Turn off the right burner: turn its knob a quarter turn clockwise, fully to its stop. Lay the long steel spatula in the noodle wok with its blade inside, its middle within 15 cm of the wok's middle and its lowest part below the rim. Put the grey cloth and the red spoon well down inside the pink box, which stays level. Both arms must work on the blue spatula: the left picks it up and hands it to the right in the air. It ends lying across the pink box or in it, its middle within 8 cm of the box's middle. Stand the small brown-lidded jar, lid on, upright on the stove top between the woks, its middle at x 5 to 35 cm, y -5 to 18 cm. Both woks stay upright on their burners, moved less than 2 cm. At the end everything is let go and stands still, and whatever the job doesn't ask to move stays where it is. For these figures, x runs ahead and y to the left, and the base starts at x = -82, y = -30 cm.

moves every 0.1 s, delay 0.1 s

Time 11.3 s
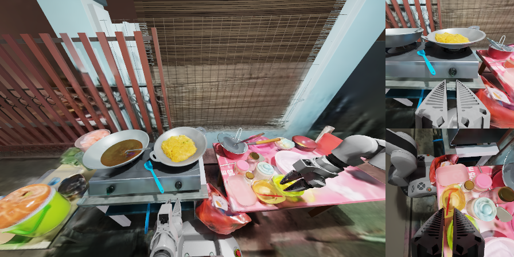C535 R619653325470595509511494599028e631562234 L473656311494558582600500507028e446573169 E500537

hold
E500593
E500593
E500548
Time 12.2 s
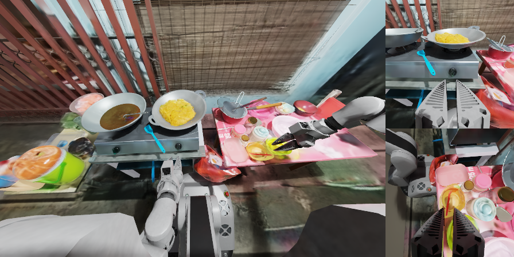C553 R620649325470595509510494599028e632557234 L473651311493557582600500508028e448569168 E500554

L503516523499501500500
L505522533499502500500
L505521535
L504519533
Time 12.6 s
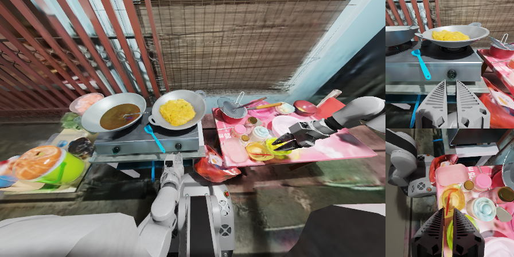C553 R620649325470595509510494599028e632557234 L474657320494558581600500507028e450578175 E500554

L503517527
L502516523
L501513517
L501510513
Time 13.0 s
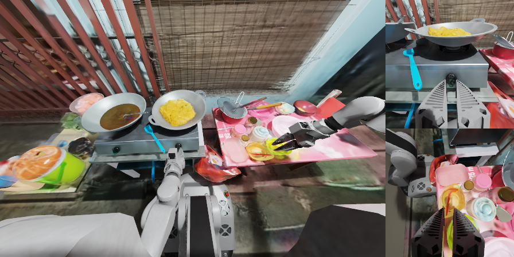C553 R620643329469595508510494599028e633551238 L474657334494557582600500508028e452581187 E500554

L501506506500501500495
L502504501500501500495e496503503
L501502500500500500495
L500500500500500500495
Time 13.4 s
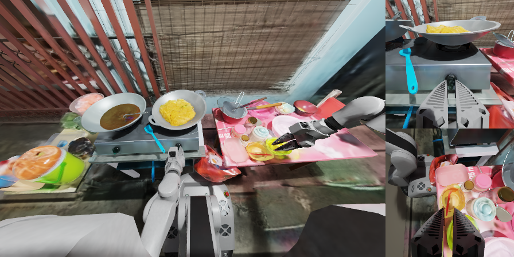C553 R620643329469595509510494599028e633551238 L474660336494558582600500507023e452583189 E500554

L501500500500500499495
L501500500500500499495
L501500500500500500495
hold
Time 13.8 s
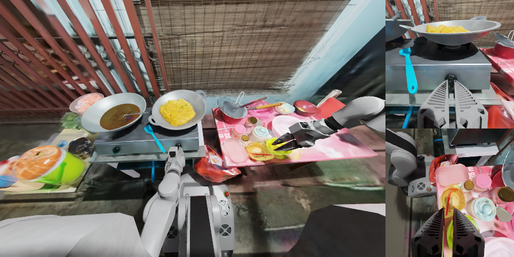C553 R620643329469595509510494599028e633551238 L474660336494558582600500507014e452584190 E500554

hold
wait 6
L500500500500502503500
L500500500500504505500
L500501499499508511500
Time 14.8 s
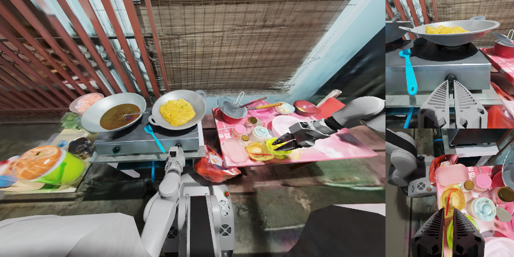C553 R620643329469595509510494599028e633551238 L475659336494557582600503505013e451584190 E500554

L500501499499512516500
L500501499499514518500
L500501499499514519500
L500501499499514519500
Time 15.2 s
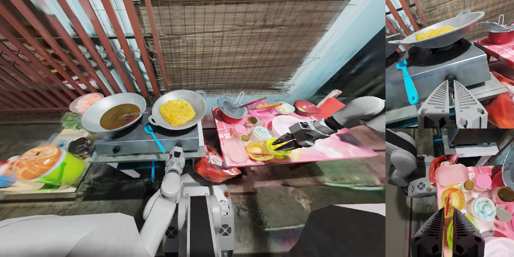C553 R620643329469595509510494599028e633551238 L475659336494557582596525489013e444586194 E500554

L500501499499514519500
L500501500499514519500
L500501500499514518500
L500501500499514518500
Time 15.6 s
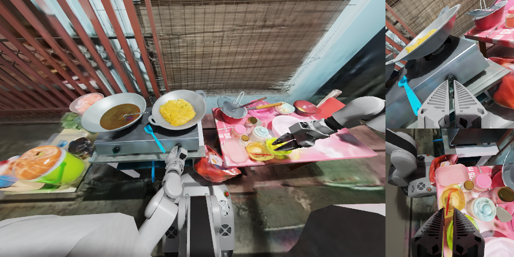C553 R621645321469595509510494599028e634553231 L476662329495557582581550470013e435590193 E500554

L499501499499514519500
L499501500499514519500
L499501500499513519500
L499501500499513519500
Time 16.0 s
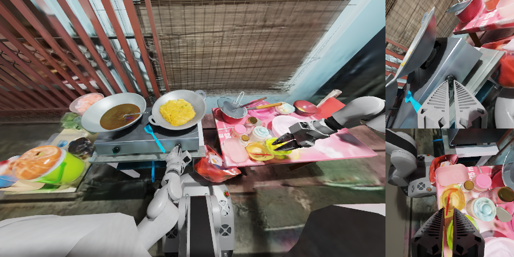C553 R621645321469595509510494599028e634553231 L477662329496557582557569456013e427592202 E500554

L497502500499513519500
L496503501499513519500
L495503501499513519500
L495503501499513519500
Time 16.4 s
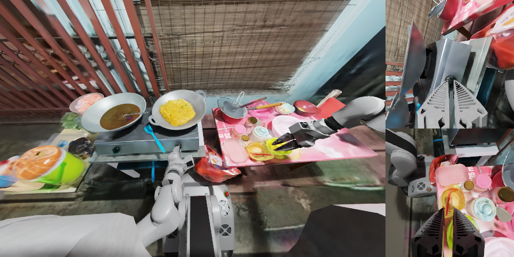C553 R621645321469595509510494599028e634553231 L478662328496557582527580446013e420593214 E500554

L495502501499513519500e492498516
L495502502499512518500e495498507
L497502500499511516500
L497501500500508511500
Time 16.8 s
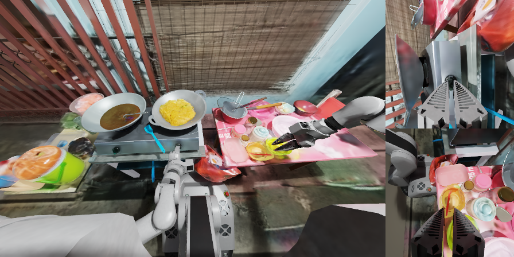C553 R621645321469595509510494599028e634553231 L477662328496557582495582442014e417593221 E500554

L498501501500505507500
L498501501500502504500e501500497
L498501501e502500495
L498501500
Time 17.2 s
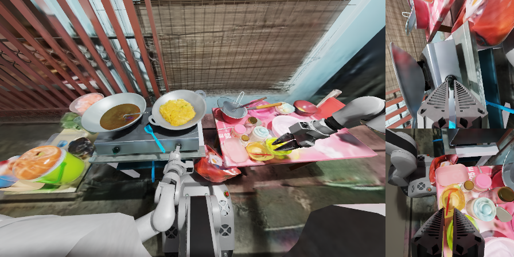C553 R621645321469595509510494599028e634553231 L477662329497557582485581443015e415592222 E500554

L498501500
L498501500
L498501500
L498501500
L498501500
L498501500499500500517
L498501500499500500517
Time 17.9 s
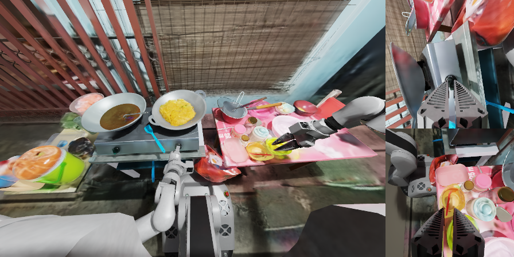C553 R621645321469595509510494599028e634553231 L477662329496557582484581443019e416592222 E500554

L499501500500500500510
hold
hold
hold
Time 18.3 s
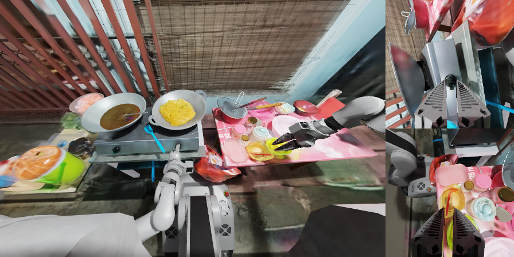C553 R621645321469595509510494599028e634553231 L476662329496557582484580443031e415592222 E500554

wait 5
L500495494
L500491488
L498484478500497497500
L495480472500494494500
L490483477500489487505e503493464
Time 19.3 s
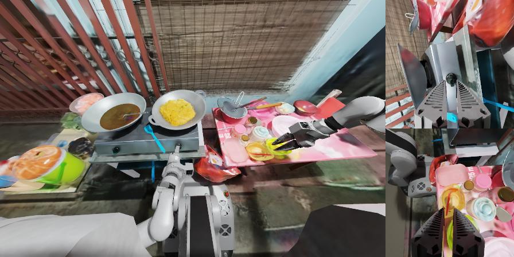C553 R621645321469595509510494599028e634553231 L477658323496557582488581443031e415591217 E500554

L486486485501484482505e506492459
L488490486501482479506
L485491490501480477500
L482490495502479477506
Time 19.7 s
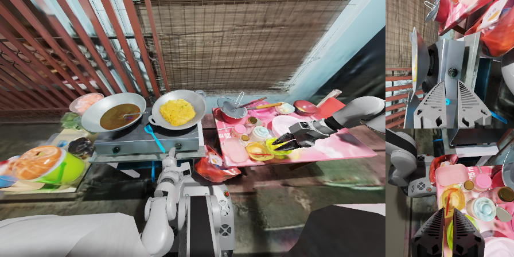C553 R621645321469595509510494599028e634553231 L473653318494556582516582445036e417588205 E500554

L484491495502480476505e519486452
L487492495502480475506e524484451
L489494493501480475505
L487493495501479475506
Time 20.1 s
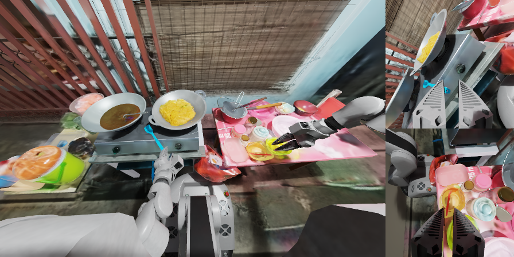C553 R621645321469595509510494599028e634553231 L464649318488556582562569462044e425582187 E500554

L485493497502479474505
L485492498502479474506
L485492499502478475505
L484492500502478476506
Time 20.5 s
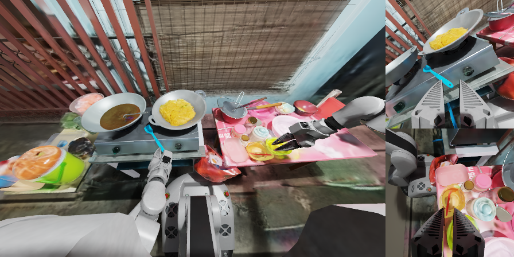C553 R621645321469595509510494599028e634553231 L458646317485558580590541487051e437577175 E500554

L483492500502478476505
L485492500502481479505
L487494500502485482500
L492496500501490487500
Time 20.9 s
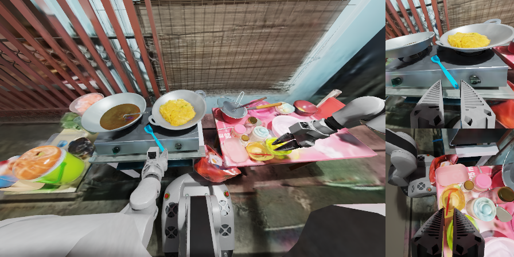C553 R621645321469595509510494599028e634553231 L452644317482560578598513513057e451574170 E500554

L495496500501493492500
L499499499500497497500e497500500
L500500500e491501500
hold
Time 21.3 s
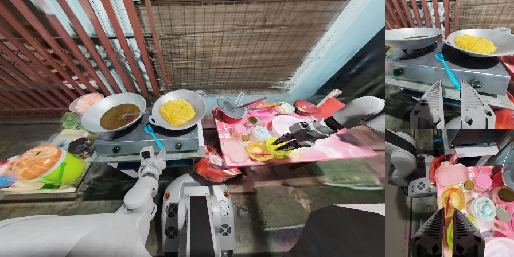C553 R621645321469595509510494599028e634553231 L450643316481561577597500524058e457572168 E500554

hold
hold
hold
L500504505
L500507510
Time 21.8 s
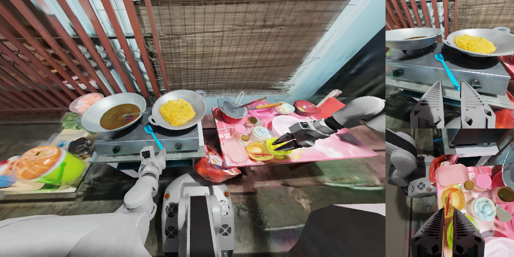C553 R621645321469595509510494599028e634553231 L450643317481561577597501524058e456573170 E500554

L501514517
L501518522e493523522
L501517523e490522522
L499514521
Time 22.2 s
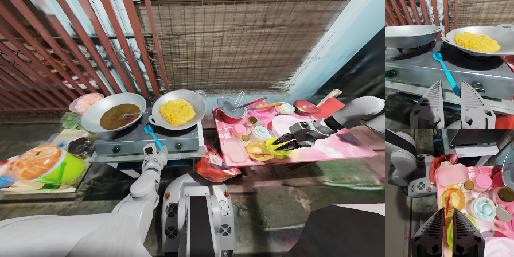C553 R621645321469595509510494599028e634553231 L449649324481562576597500524058e455580176 E500554

L499512517
L498512515
L499510513
L501509511e492508510
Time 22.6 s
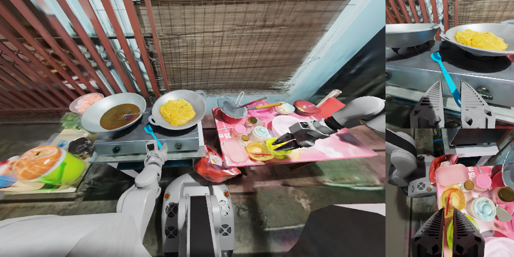C553 R621645321469595509510494599028e634553231 L447653330480561577597501524058e453586182 E500554

L502505506500500499495e492504506
L499502501500500500495
L500501500500500500490
L500501500500500500490
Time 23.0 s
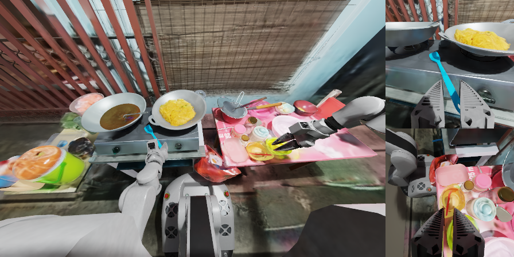C553 R621645321469595509510494599028e634553231 L448655332481561577597500524051e451587184 E500554

L501501499500500500490
L501500500500500500493
hold
hold
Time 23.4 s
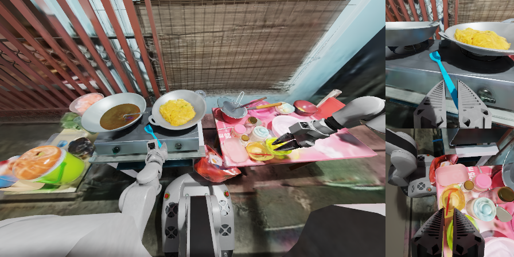C553 R621645321469595509510494599028e634553231 L448655332481561577597500524037e451587184 E500554

hold
hold
L500500500501500500495
L500500500501500500495
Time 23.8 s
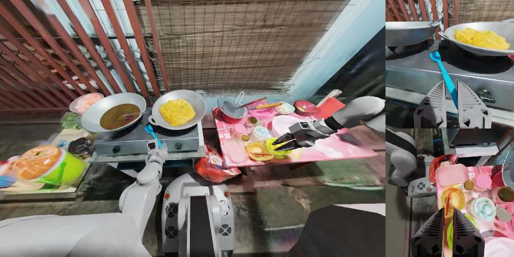C553 R621645321469595509510494599028e634553231 L448655332481561577597500524035e451587184 E500554

L500500499500500500492
L500500499500500500494
hold
L500500500
